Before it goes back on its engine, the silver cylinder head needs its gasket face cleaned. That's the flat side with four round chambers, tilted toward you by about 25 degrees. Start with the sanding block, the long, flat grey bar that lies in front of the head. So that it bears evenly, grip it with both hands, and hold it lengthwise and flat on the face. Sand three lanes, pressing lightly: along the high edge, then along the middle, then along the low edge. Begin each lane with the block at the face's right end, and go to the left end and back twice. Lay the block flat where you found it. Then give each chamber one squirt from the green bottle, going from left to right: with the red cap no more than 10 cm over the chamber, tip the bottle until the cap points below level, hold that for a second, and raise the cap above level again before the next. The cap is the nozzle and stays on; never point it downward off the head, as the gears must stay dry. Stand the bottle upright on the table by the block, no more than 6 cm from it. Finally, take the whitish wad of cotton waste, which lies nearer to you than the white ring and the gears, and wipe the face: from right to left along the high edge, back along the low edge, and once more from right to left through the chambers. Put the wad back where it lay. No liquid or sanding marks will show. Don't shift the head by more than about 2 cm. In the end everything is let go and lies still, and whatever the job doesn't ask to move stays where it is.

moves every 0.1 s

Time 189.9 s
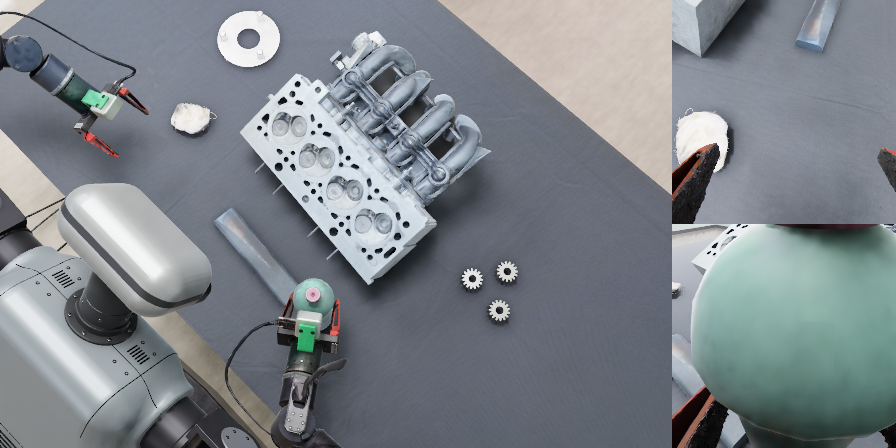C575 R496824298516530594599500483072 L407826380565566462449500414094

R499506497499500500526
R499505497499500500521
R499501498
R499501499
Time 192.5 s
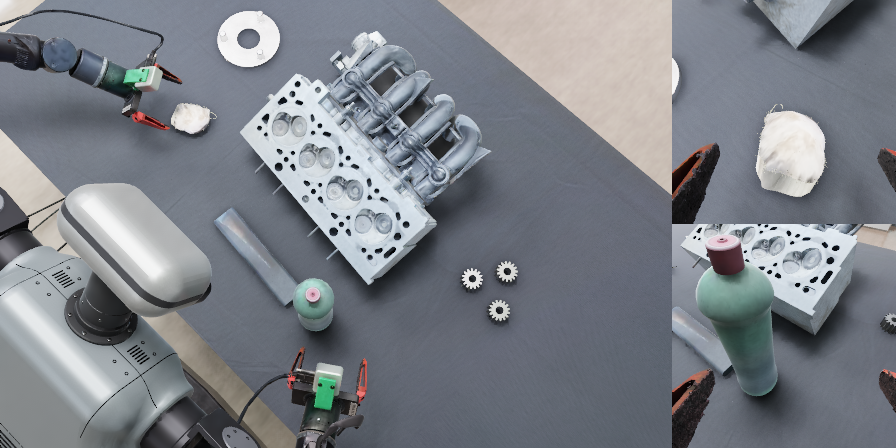C575 R504809271519544588598500479094 L424838400578561484480500402094

R499498501
R500498501
hold
hold
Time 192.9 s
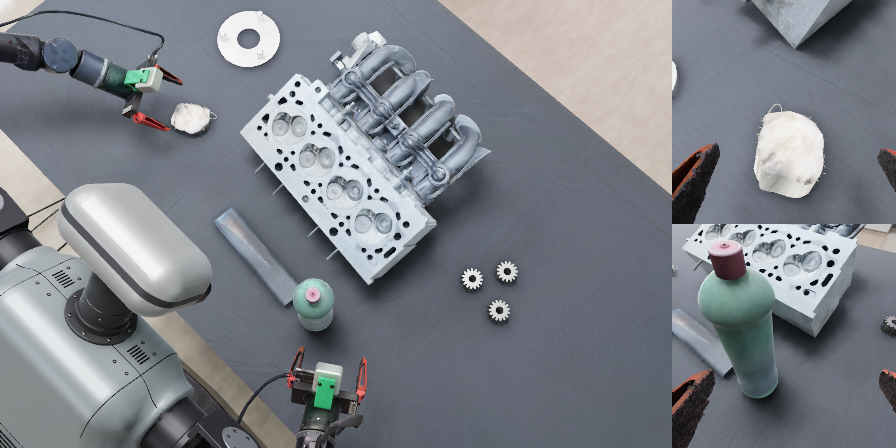C575 R504808272518544588598500480094 L424838400578561484480500402094

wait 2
L506505500500501500500
L512511500500503500500
L519518497500504500500
L522523495500505500500
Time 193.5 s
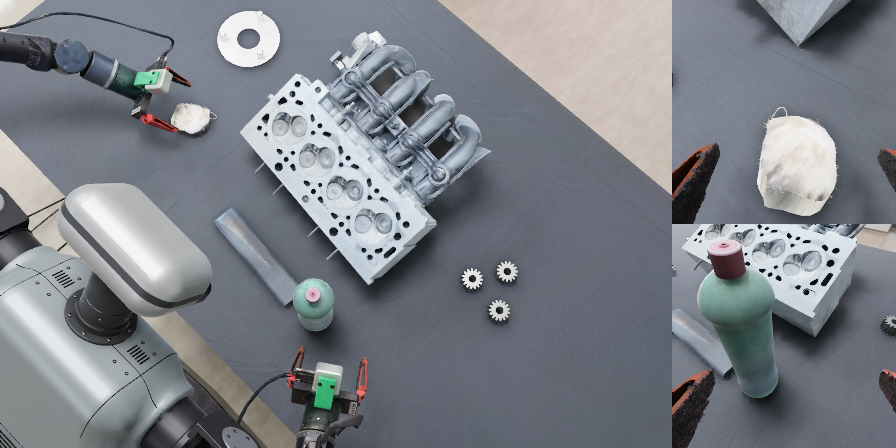C575 R504808272519544588598500479094 L428843401577561483478500402094

L515525495500504500500
L508525496
L502523497
L501521499
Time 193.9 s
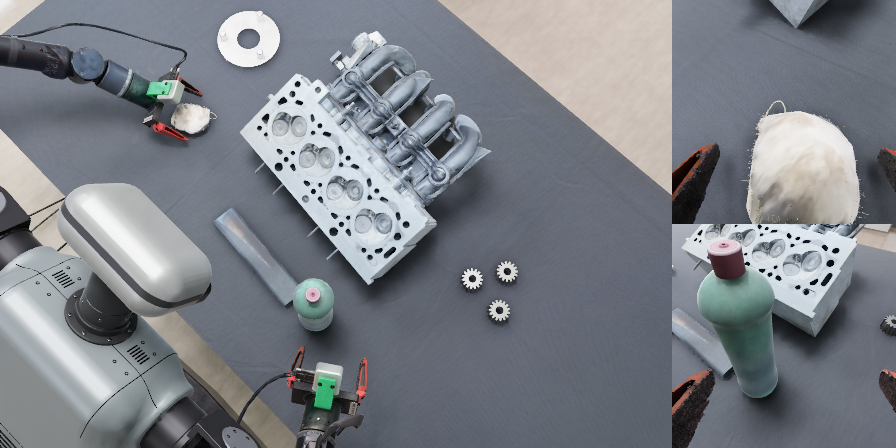C575 R504808272519544588598500479094 L431852400577561481475500403094

L501512498
L501504499
hold
hold
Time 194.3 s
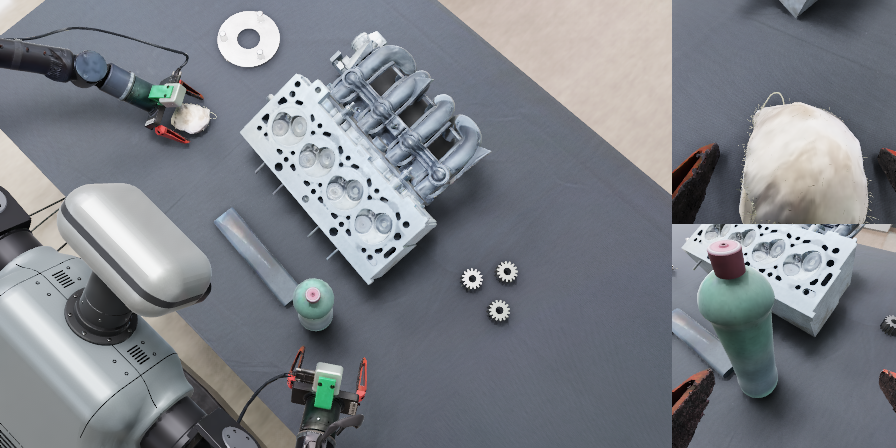C575 R504808272519544588598500479094 L431855400576561481476500403094

L500499500500500500460
L500499500500500500460
L500499500500501500460
L500499500500500500460
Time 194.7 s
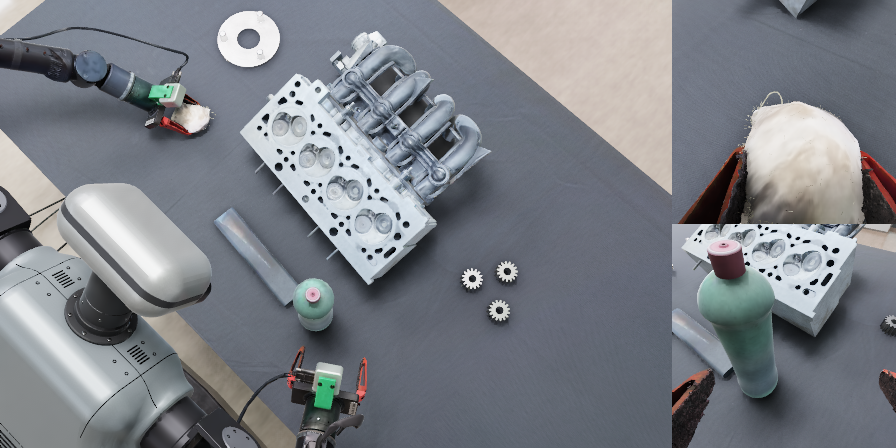C575 R504808272519544588598500479094 L431855400576562480475500403055

L500500500500500500460
L500500500500500500460
L500500500500500500460
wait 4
L500492500501501499490
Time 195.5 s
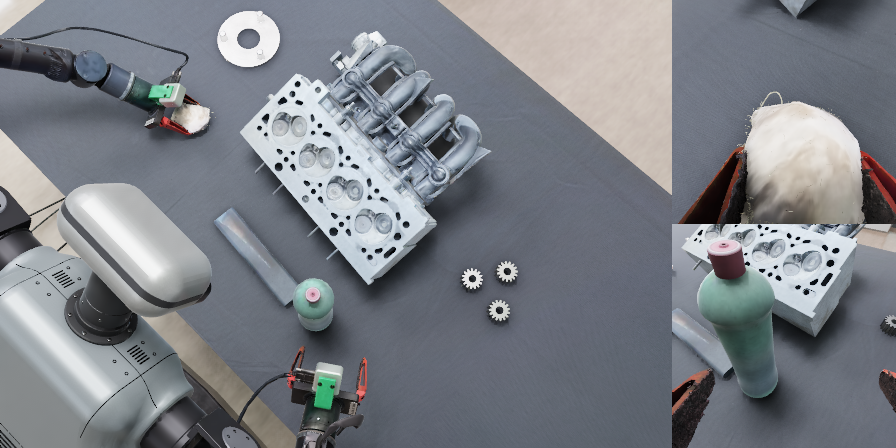C575 R504808272519544588598500479094 L431855400576561480475500403055

L500483500501502499490
L500466500502503498490
L499454503504504497490
L497443504505505496490
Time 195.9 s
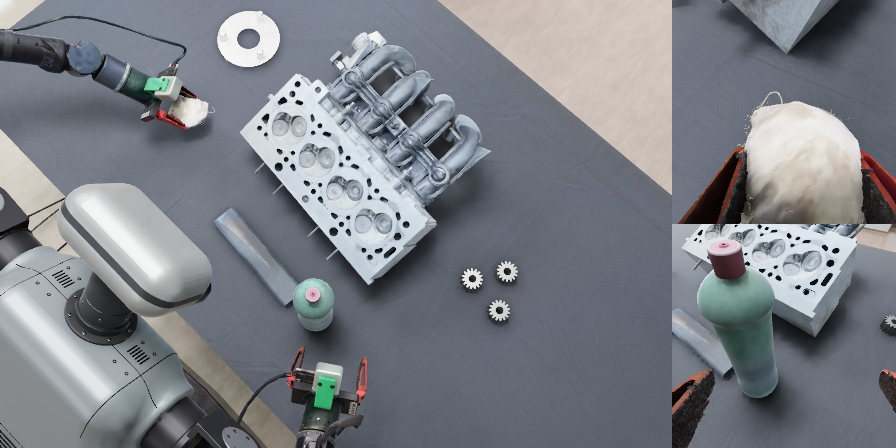C575 R504808272519544588598500479094 L432842399577560478470503405055

L497438504506505496490
L502435502506506496490
L506435499507507495490
L523443489507508494490
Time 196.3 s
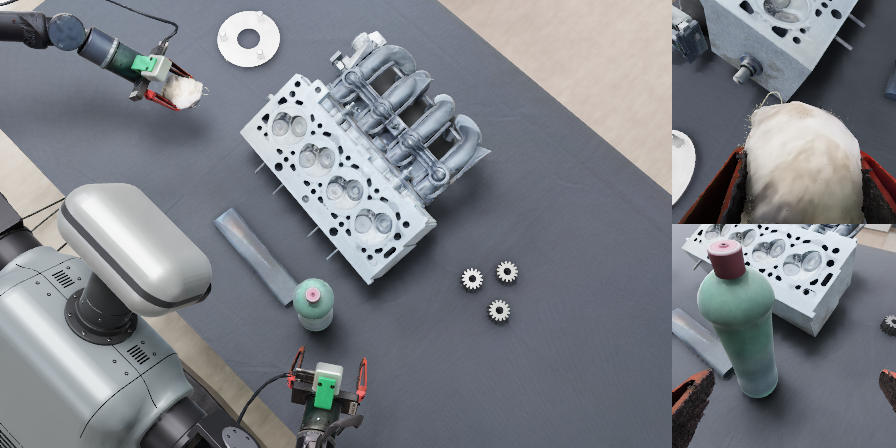C575 R504808272519544588598500479094 L434818398578557475462511408055

L536453479507508494490
L551471468507510494490
L560484462507510494490
L564493458506510494490
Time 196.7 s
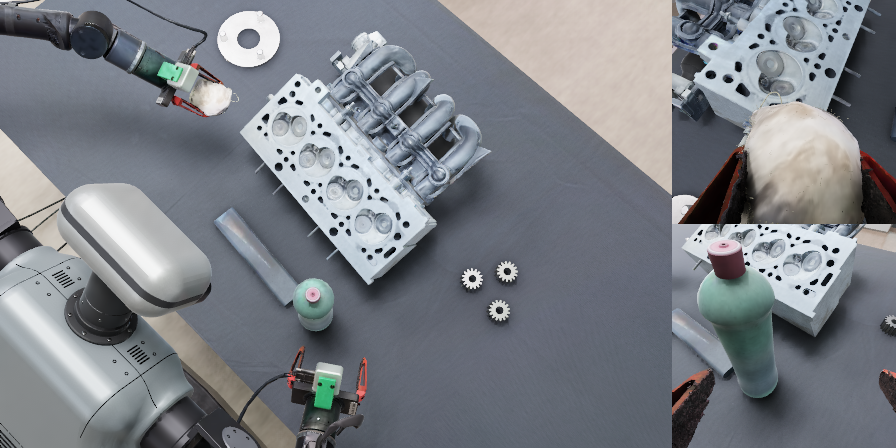C575 R504808272519544588598500479094 L452808388579555473455522413055

L564495456505510494490
L564496456505510494490
L564495455505511494490
L564495455505510494490
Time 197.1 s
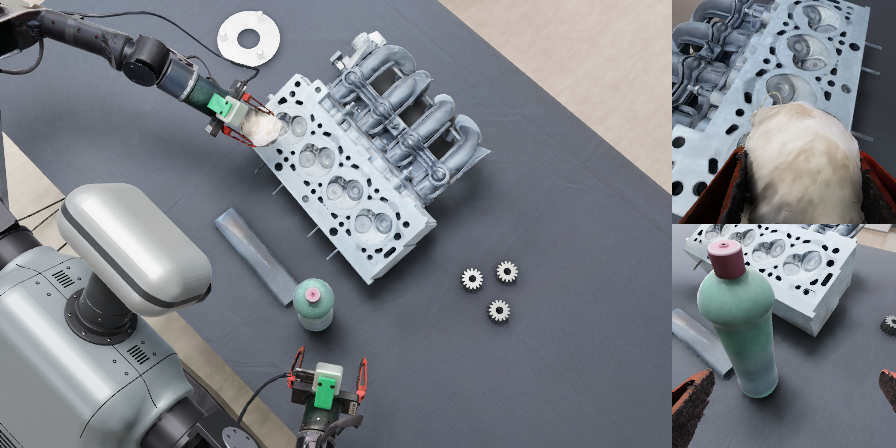C575 R504808272519544588598500479094 L476807372580551468448531420055

L564496456505509495490
L562497456505509495490
L561497455505509496490
L556498455503507497490
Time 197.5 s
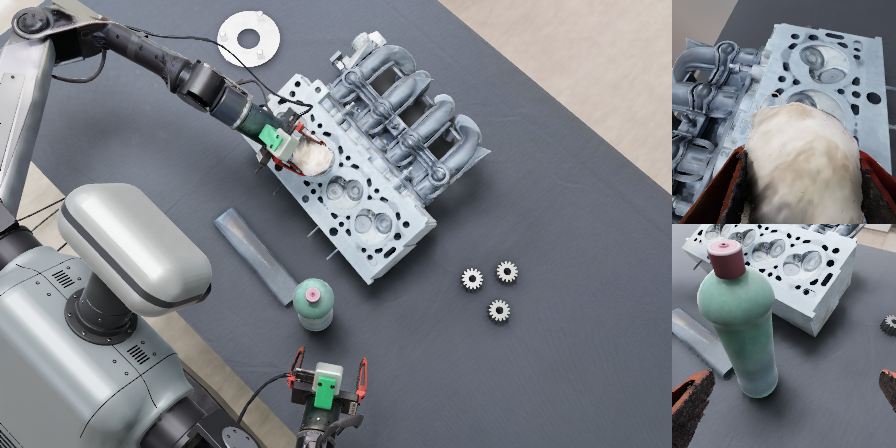C575 R504808272519544588598500479094 L499807357579549464443539428055

L553498454502505498490
L549500454502504499490
L547500454501503499490
L545500454
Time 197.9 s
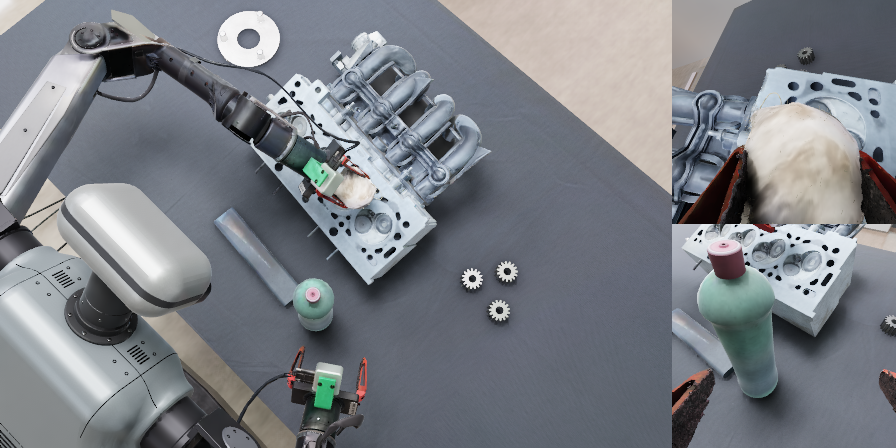C575 R504808272519544588598500479094 L518807342579548462442541430055

L544501454
L541508463
L539514472
L529519487
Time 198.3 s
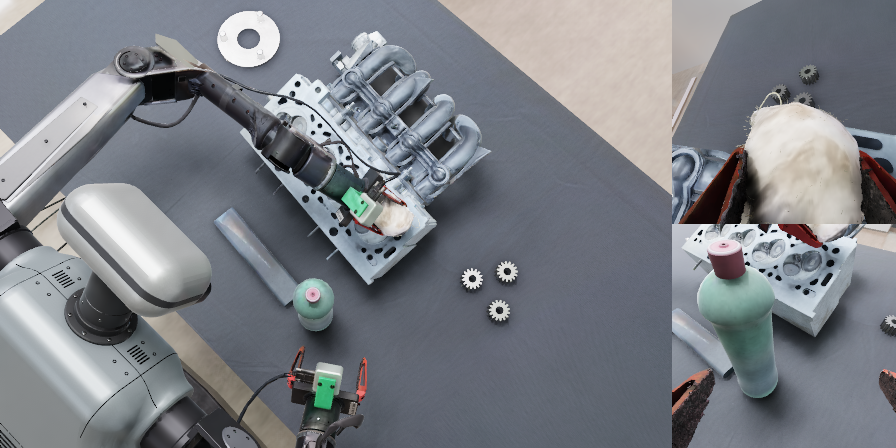C575 R504808272519544588598500479094 L533810331579548462441542431055

L520521497
L511517502
L506514503
L502507500
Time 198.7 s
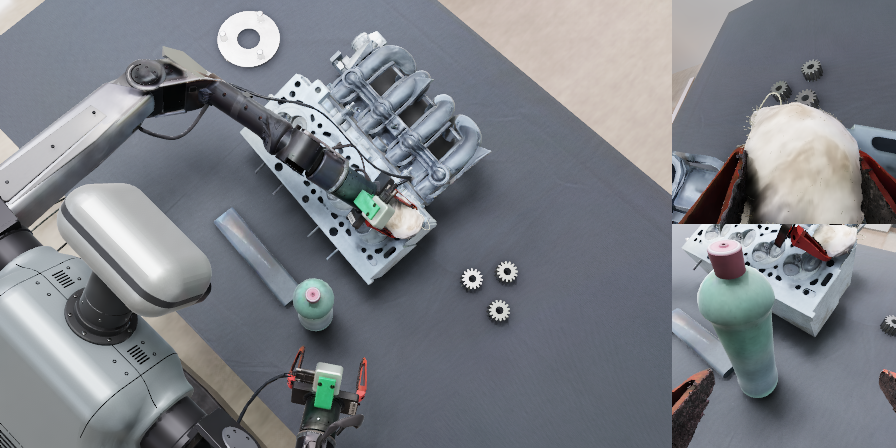C575 R504808272519544588598500479094 L538816332579548462441542431055

L501504499
L500503499
L500503499
L500503499
L500503499
L500502499
L500502499
L500502499
L500502499
hold
L495501503
L491500508
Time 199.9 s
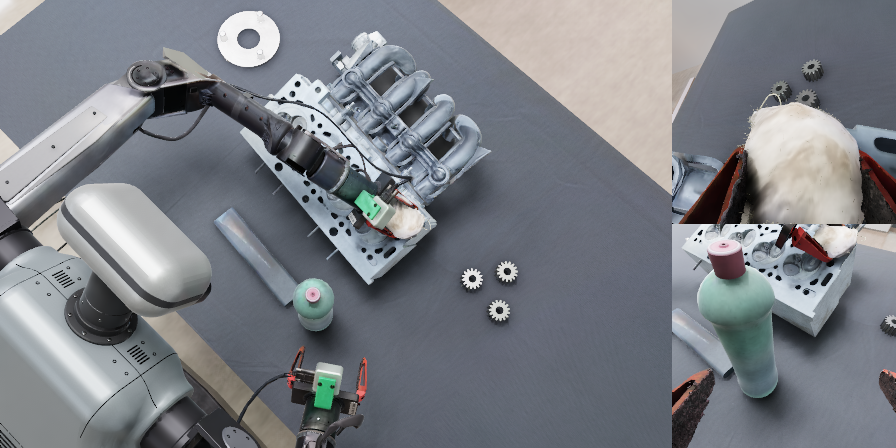C575 R504808272519544588598500479094 L538816332579548461441542431055

L490500510
L490501515
L489501518
L488501520
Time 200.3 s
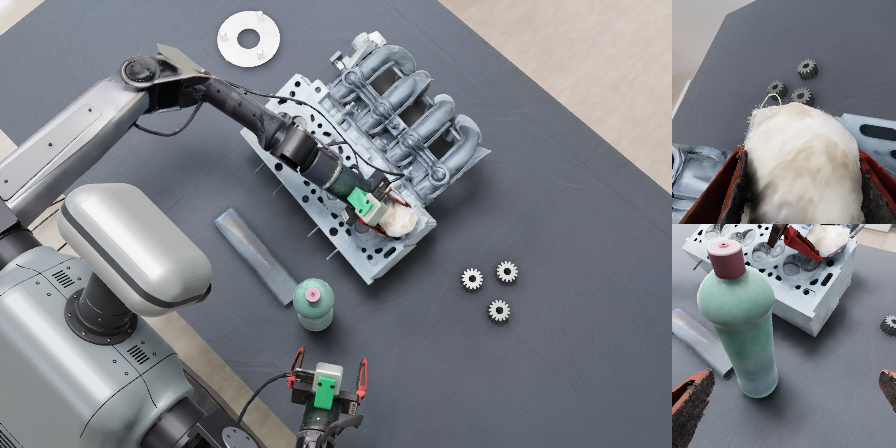C575 R504808272519544588598500479094 L534816334578547460440541431055

L488501522
L488500523
L488501524
L488501524
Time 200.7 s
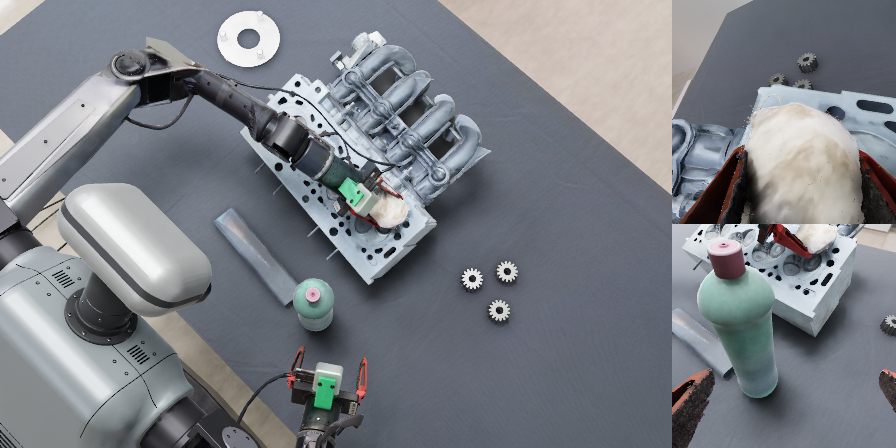C575 R504808272519544588598500479094 L531816338578547459440541432055

L488501524
L487501524
L487501525
L487501525
